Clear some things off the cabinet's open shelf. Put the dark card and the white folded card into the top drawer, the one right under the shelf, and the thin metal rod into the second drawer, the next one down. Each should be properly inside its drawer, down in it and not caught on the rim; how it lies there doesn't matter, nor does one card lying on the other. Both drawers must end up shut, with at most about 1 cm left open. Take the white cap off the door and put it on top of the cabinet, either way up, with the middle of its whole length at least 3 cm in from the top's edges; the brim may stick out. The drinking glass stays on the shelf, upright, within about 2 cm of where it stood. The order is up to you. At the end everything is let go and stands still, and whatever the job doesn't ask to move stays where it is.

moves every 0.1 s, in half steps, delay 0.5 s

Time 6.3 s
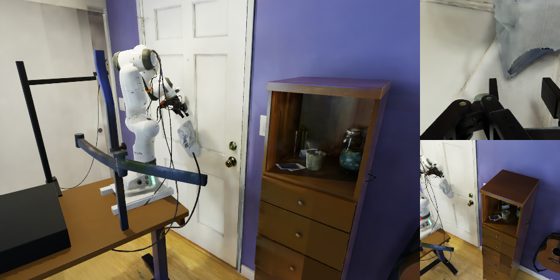C518 R458602690552585511428536559046e407500574

R501518487500500500460
R500510489500500500460
R500504489499500498468
R498506490500500500472
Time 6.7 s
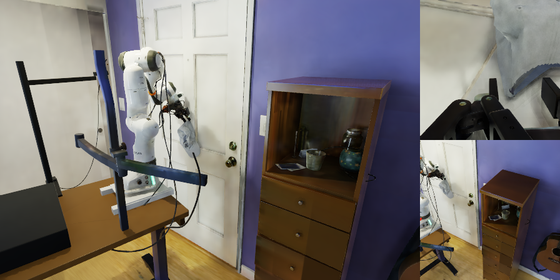C518 R461609690551585511427536558046e412500577

R498506490500498500473
R498506490500498500473
R498506490
R498506490
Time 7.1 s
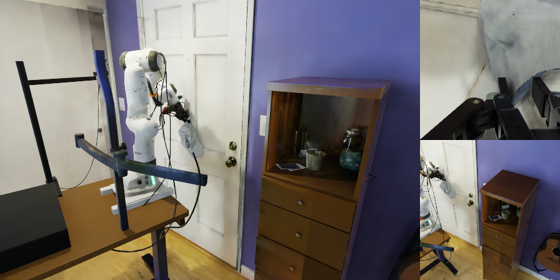C518 R461611690551585511427536559028e413501578

R498506490
R498506490
R496494491
R496480491
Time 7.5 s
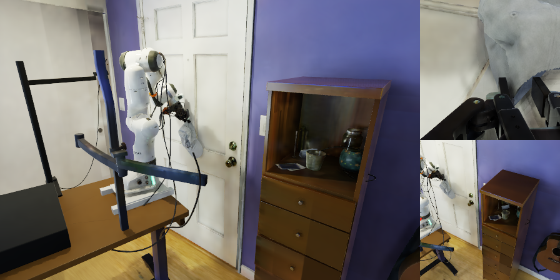C518 R461611690551585512427536558028e413500578

R491464489
R487448484
R473426464
R465406445497502497490
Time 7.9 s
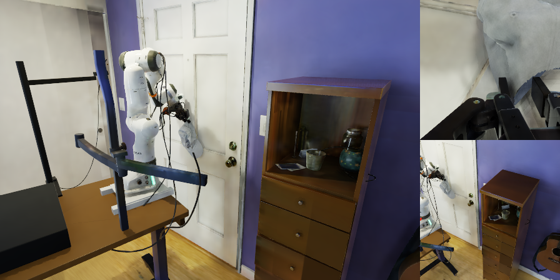C518 R461611689551585513427535558028e412500577

R481388421497514497490
R499376402496526495490
R528374392497538497490
R545380391497546499490
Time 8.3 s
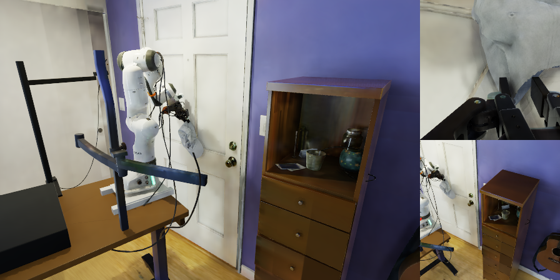C518 R459609687549586512426534558026e408500573

R554388394496550502490
R557394399495552504490
R557394406496554506490
R557392410499554507490
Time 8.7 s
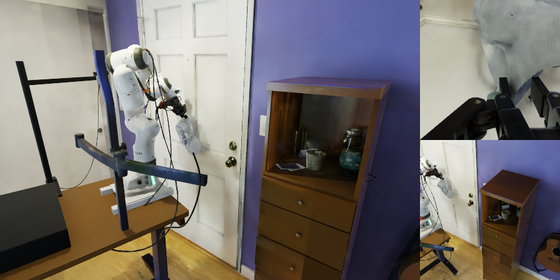C518 R458596675551586505434535566026e397500564

R558390412501556508490
R559388414502556510490
R537414445501540508490
R516440476501524508490
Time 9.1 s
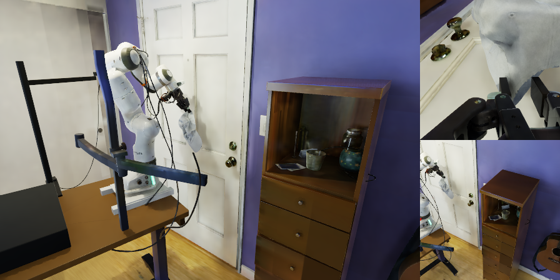C518 R468583658551586490453537580026e390501556

R496464500501512506490
R487476510501506506490
R488478512500504504490
R488478512
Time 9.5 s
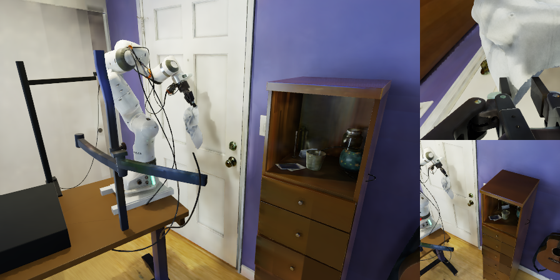C518 R478570643544587477475536590026e388502555

R490478513
R495484513
R499490509
R502498504
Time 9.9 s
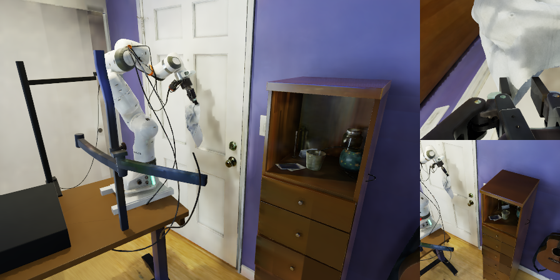C518 R479569641543587476478536591026e388502555

hold
R504502498
hold
hold
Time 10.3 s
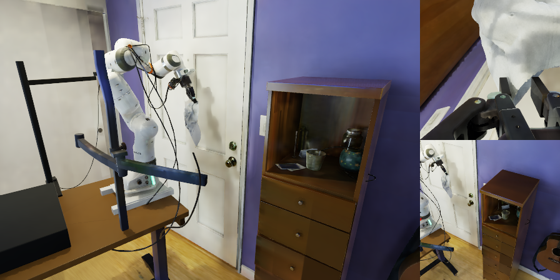C518 R478566643541588476479535591026e389502556

hold
hold
R521472469503516501490
R545444437504532505490
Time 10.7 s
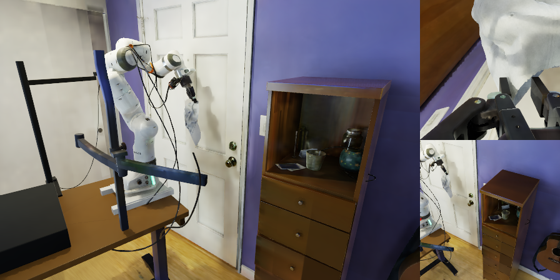C518 R478566643541588475479536591026e389501557

R565420413506546508490
R575408402508550509490
R578404403512552512490
R579408409514552512490
R579410416514552513490
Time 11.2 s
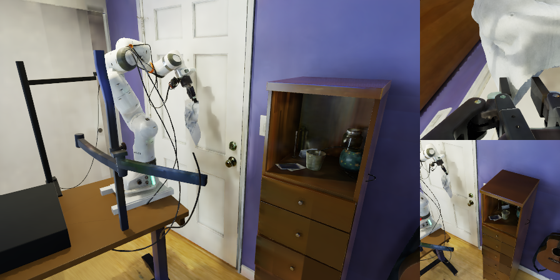C518 R480564640539588473484536592026e390501557

R583412421515552515490
R585412424518552516490
R589412424521552517490
R589414424522552516490
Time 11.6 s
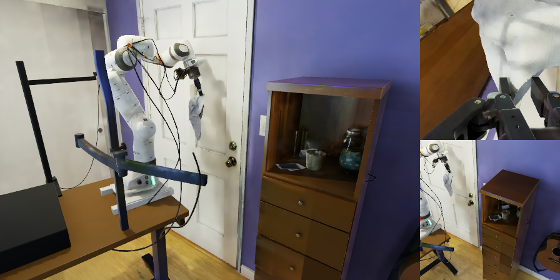C518 R491549623528590468508531595026e392501559

R589416424524550516490
R586422426527550512490
R584426427529548511490
R575436431528544510490
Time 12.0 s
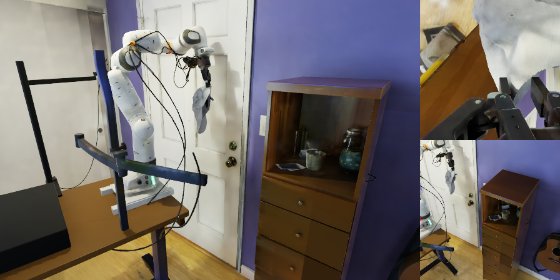C518 R502535609514594469532525591026e401499562

R568444436527540508490
R557456451522534506490
R553460451524534505490
R551462447528534503490
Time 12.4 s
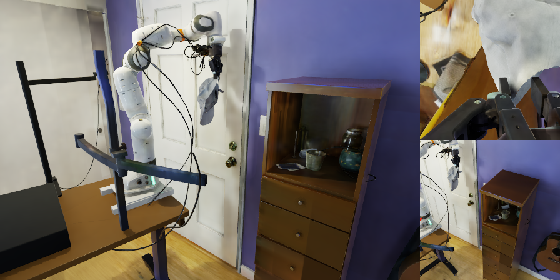C518 R513523595501598480553517583026e414499564

R546470454525530502490
R545472443527530502490
R545472437529534501490
R539480453524528500490
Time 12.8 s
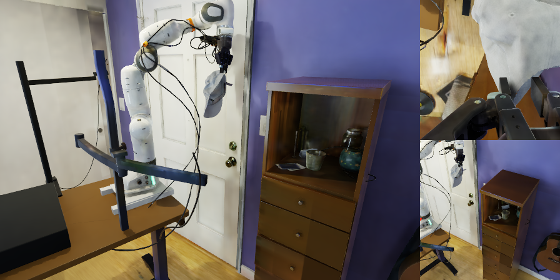C518 R520515584496600492568508573026e425500564

R539482444528530499490
R538482438532532497490
R538480427536536498490
R540480415538540497490
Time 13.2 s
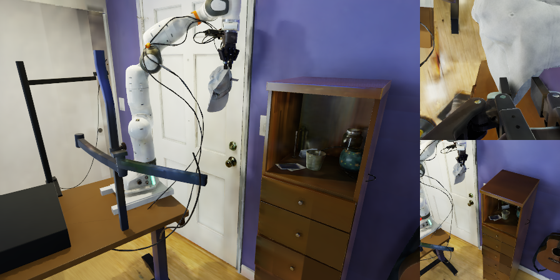C518 R525510576495600507578499563026e431501561

R543480412540542496490
R545482413540542496490
R539490440527530497490
R544492440525530498490
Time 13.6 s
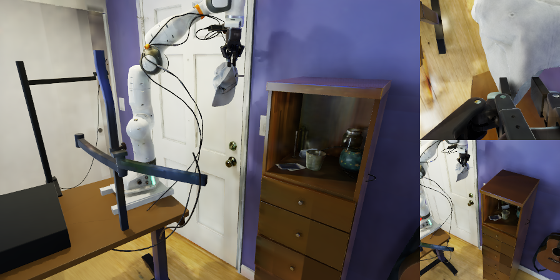C518 R529506566499597524586489550026e435502557

R549492437527534497490
R544494451523530497490
R548496436524534496490
R552496428527536497490
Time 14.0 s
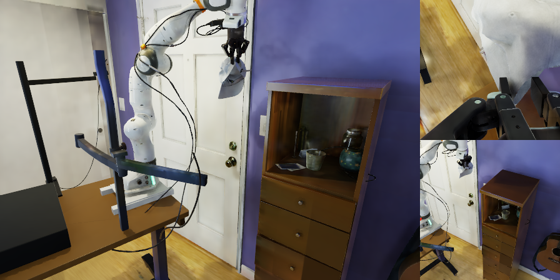C518 R532503553507590542593479530026e436503552

R546498441525532498490
R550500428528534499490
R554502422528538499490
R550502435524534500490
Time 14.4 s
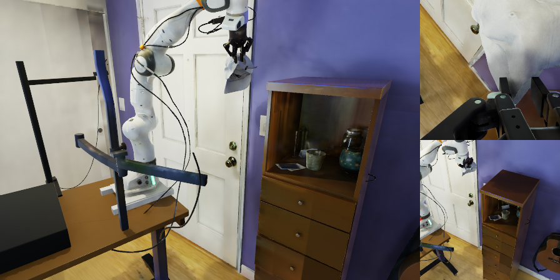C518 R535501545513585551595475516026e437504548

R552506428526536500490
R554506422529538501490
R551506430526534500490
R552508423527536502490
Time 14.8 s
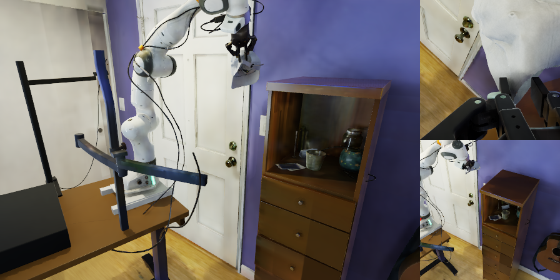C518 R540499536522577560596473500026e439505544

R556510417529538501490
R552510428525536502490
R553512421528538503490
R556512417528540503490
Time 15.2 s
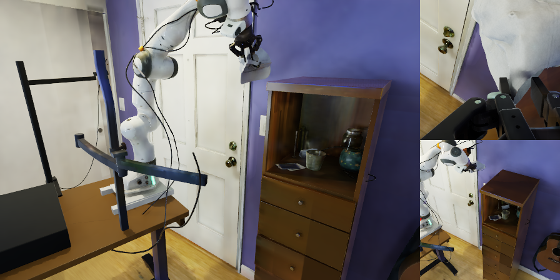C518 R545499526531569565595473483026e440507540

R552512423526536504490
R554514418528538503490
R556514413529540503490
R553514421528536503490
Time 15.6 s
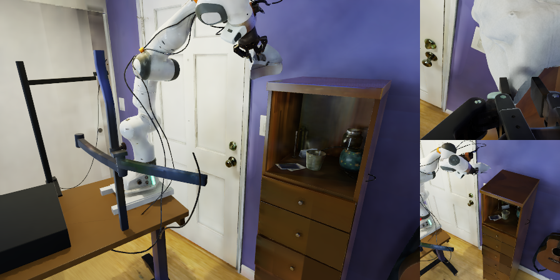C518 R550499515541562567591476467026e442508536

R553516416528538503490
R555516411528540505490
R551514417526536504490
R544526426524532505490
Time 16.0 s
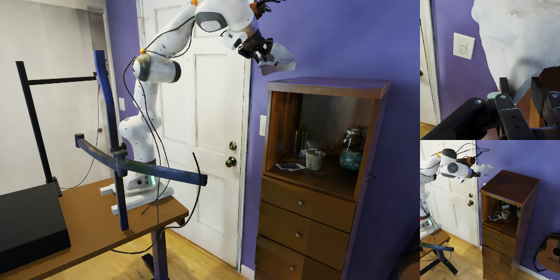C518 R556500504551554567585481450026e443510533

R540536437521528504490
R538540447519526505490
R533540455517524504490
R525530467512518503490
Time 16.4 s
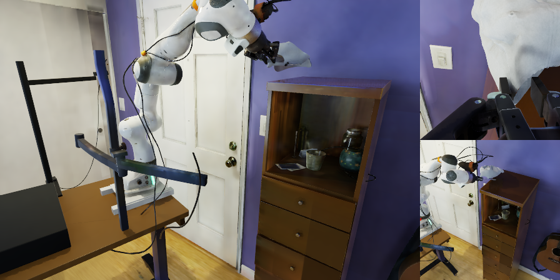C518 R562501493561546565576488436026e445512530

R518528477510514502490
R515528485508512503490
R513530486506512504490
R512532488505512502490
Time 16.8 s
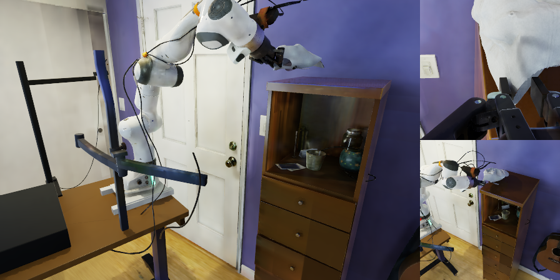C518 R566505486566542562570494429026e446513528

R513532490505510502490
R511532491504510500490
R508528492503510501490
R508522492502508499519
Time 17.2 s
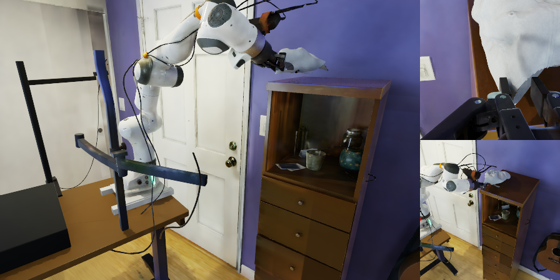C518 R566508484567541562569496428026e446513528

R507516495502508499519
R504514494500508500519
R506514493501508502511
R506514493501508502500
